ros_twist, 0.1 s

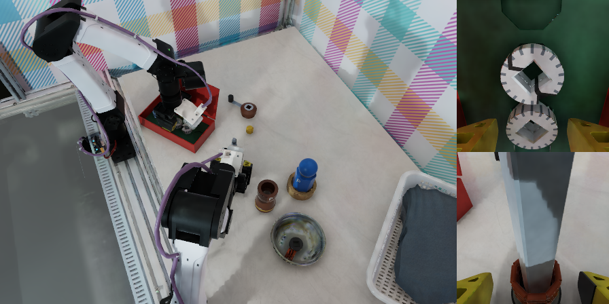R 278 56 29, 57 74 -36, 79 -61 -1, 59. L 183 263 31, 1 0 -100, -83 -55 -1, 48. Camera 46 -413 865, 23 50 -83, 91 -42 0

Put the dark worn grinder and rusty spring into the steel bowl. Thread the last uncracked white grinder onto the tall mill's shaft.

right_twist: {linear: {x: 0.000, y: -0.001, z: 0.005}, angular: {x: 0.00, y: 0.00, z: 0.00}}
right_gripper: {position: 0.059}
left_twist: {linear: {x: 0.000, y: 0.000, z: 0.000}, angular: {x: 0.00, y: 0.00, z: 0.00}}
left_gripper: {position: 0.048}
